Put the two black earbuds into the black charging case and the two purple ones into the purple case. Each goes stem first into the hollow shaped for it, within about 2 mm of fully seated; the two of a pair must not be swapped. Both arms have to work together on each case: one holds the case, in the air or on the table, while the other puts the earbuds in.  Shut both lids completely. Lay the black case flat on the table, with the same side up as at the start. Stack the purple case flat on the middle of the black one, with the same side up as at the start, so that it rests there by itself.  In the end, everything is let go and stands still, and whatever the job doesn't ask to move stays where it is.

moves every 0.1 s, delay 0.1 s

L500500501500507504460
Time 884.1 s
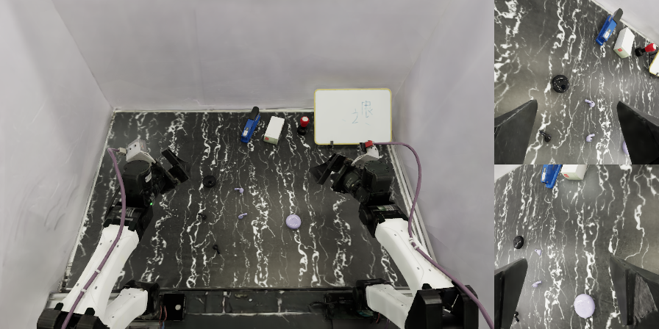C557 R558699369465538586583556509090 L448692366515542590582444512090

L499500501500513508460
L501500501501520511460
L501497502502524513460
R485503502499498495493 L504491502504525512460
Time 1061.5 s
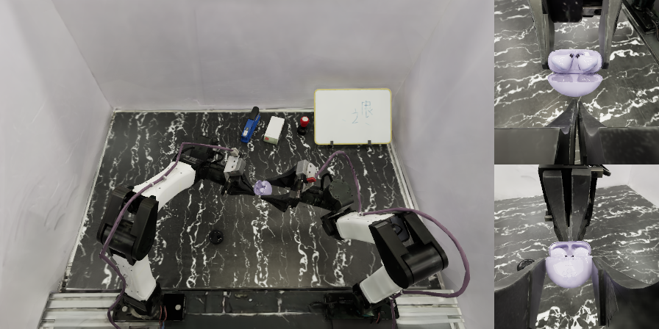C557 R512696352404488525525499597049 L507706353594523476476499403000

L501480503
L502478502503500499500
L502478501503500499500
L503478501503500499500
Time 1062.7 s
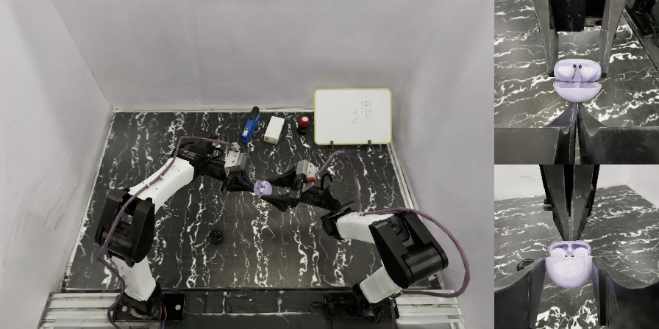C557 R512696352404488525525499597049 L507701353594525477477498403000

L506472499503502497500
L504472500504501497500
L502471502504501497500
L498472502504501496500
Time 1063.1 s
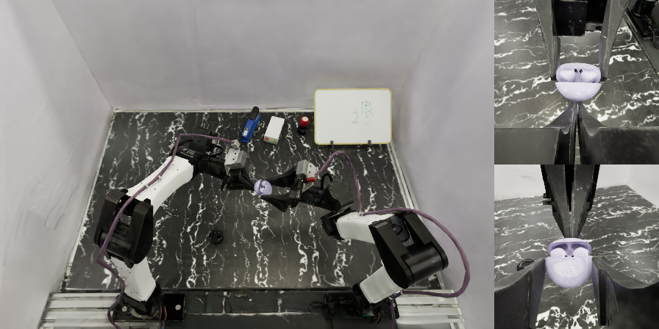C557 R512696352404488525525499597049 L507699354594525477477497403000

L495473501503502497500
L492474500503502497500
L490473500503502497500
L493479498502502497500
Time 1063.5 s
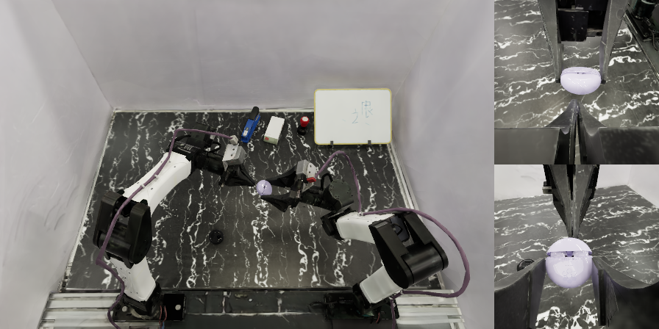C557 R512696352404488525525499597049 L505695355594525478478499402000

L497483496501502497500
L500486496501503496500
L502486497502503496500
L502485498502503496500
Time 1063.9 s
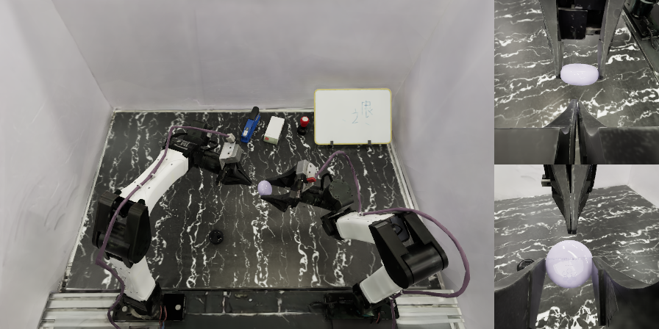C557 R512696352404488525525499597049 L504694355594526478478498402000

L502485499502502495500
L502487499502502496500
L502492498500502497500
L501494499
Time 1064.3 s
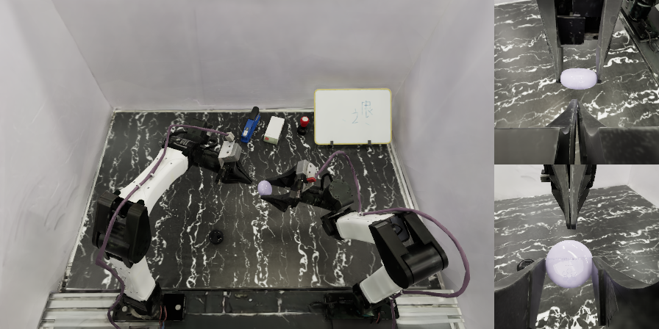C557 R512696352404488525525499597049 L504691354594524477477500403000

L501496500
hold
L500503500
L500503500
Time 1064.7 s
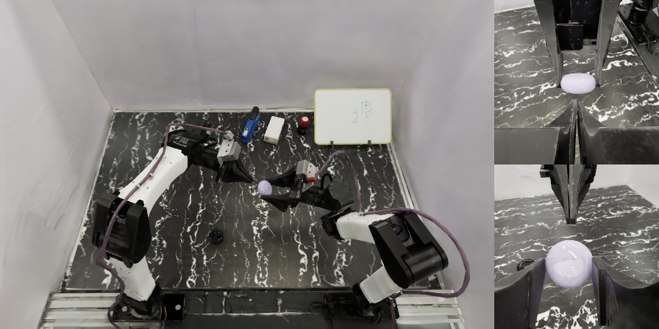C557 R512696352404488525525499597049 L504689354594523476475501403000

L500503500
L500503500
L500503500
L500503500
L500503500
L500503500
L500503500
L500503500
L500503500
L500503500
L500503500
L500503500
R500504497498501495490 L499492511500499500540
R500507493496501490490 L499481521500499500540
R500509491496501486490 L499472529500499500540
R497516486495502482490 L498475522501500500540
R494528483492503477490 L497485507500500500539
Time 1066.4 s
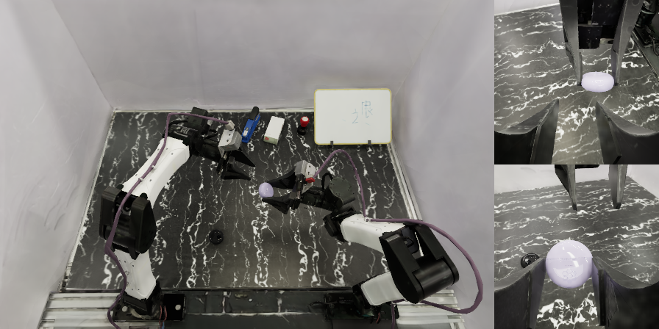C557 R512696350403496525525500597049 L505685361595523478477502403047

R485539481490505476490 L497495496498501500526
R480543481491505475490 L498497495
R480541485492506478490 L498496497
R477538489494506480490 L499496498
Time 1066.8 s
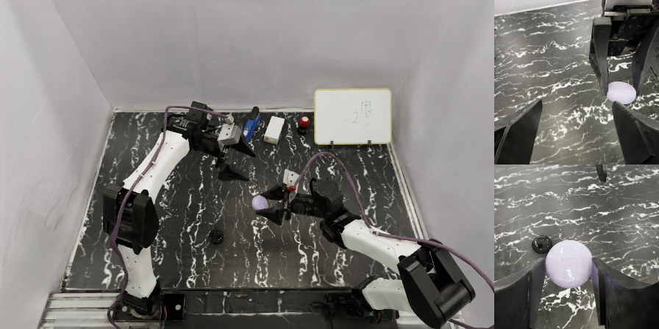C557 R506703341404516525525502597049 L504684362595523477476500403079

R474532493496507483490 L499495499
R468530494497506484490 L500495501
R477524499498505488490 L500495501
R477522501498506489490 L500495501
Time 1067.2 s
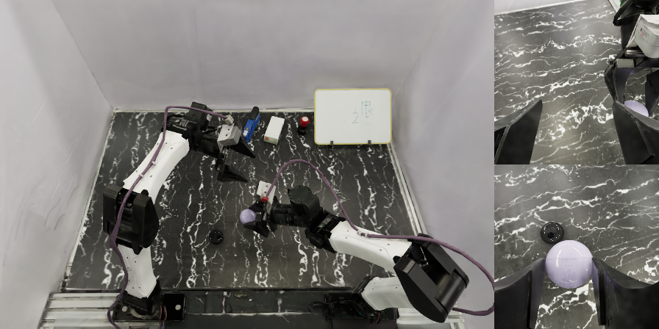C557 R497712335409533524527503596049 L504684362594523477476500403079

R474521501499506489490 L501496501
R464521497498505488490 L500498500
R470517496498503491490 L501499500
R474519498497505491490
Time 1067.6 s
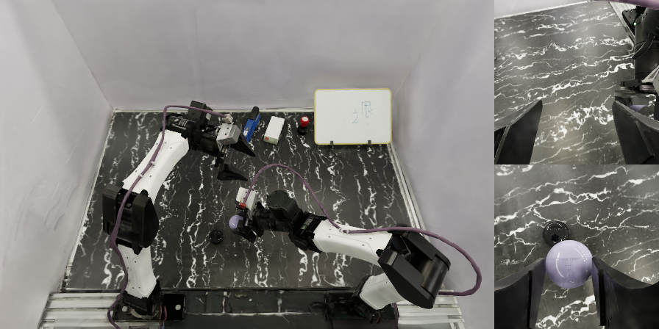C557 R489718333414544525528501596049 L504682362595522477476501403079

R477520500497506491490
R474520500497505491490
R477517497498503493490
R483516498498503493490
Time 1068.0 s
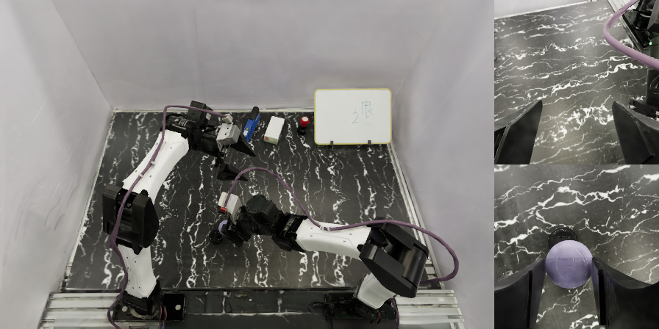C557 R481723331418552526530501595049 L504682362595522477476501403079

R487515501498504493490
R486514502498504494490
R488513500498503494490
R491512499498502495490
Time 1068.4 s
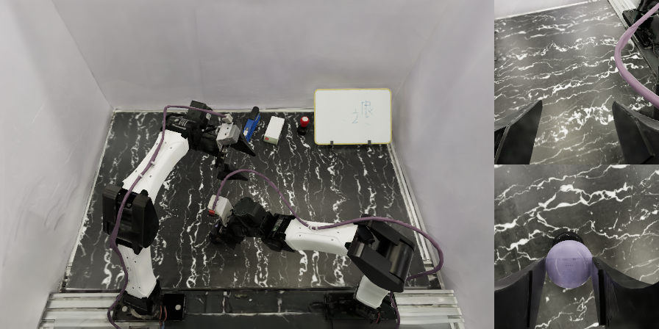C557 R478726331422557526532500595049 L504682362595522477476502403079

R492511500499502496490
R492511501499502497490
R493513501
R493513500
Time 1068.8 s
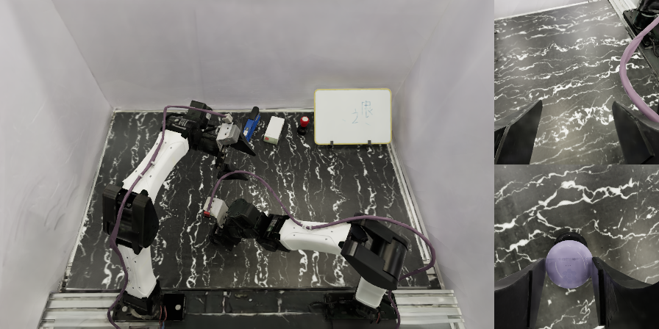C557 R476728330425560526533500594049 L504682362595522477476502403079

R493510500
R493506500
R493503501
R493502502
